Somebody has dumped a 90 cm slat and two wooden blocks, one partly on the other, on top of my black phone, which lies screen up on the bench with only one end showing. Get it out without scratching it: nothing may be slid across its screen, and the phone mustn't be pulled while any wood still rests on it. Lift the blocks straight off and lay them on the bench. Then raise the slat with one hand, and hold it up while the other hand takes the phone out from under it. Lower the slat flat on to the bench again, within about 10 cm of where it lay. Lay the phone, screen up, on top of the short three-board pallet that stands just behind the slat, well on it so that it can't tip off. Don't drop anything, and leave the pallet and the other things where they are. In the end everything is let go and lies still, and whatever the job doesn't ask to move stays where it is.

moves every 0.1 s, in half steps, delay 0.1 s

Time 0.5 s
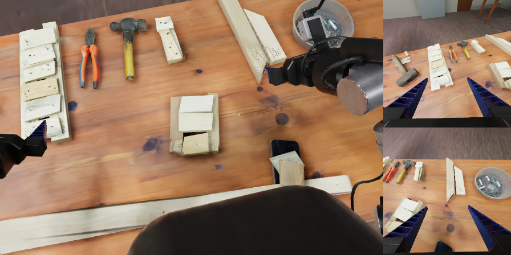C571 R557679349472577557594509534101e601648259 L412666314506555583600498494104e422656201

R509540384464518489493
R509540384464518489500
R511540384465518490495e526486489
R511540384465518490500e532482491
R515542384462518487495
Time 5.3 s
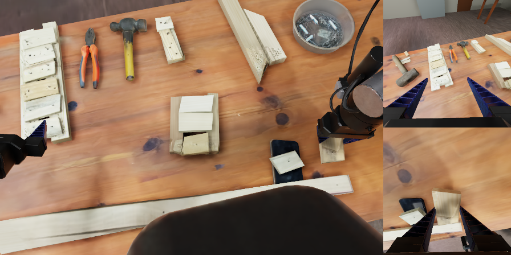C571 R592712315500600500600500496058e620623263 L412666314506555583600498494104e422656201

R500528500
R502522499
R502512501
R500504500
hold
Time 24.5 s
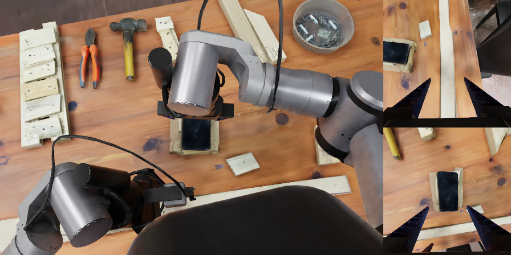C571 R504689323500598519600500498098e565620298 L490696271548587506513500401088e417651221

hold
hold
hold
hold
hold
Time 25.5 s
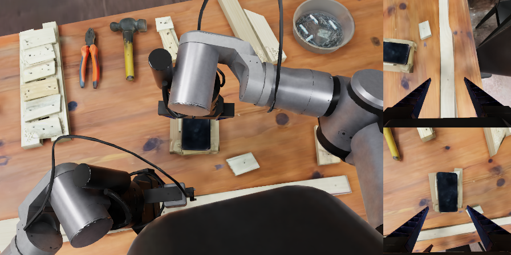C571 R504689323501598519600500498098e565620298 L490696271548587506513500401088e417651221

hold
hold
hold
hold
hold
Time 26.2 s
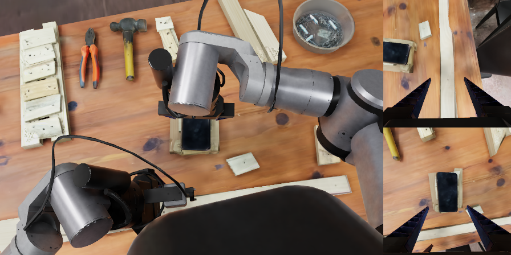C571 R504689323501598519600500498098e565620298 L490696271548587506513500401088e417651221

done
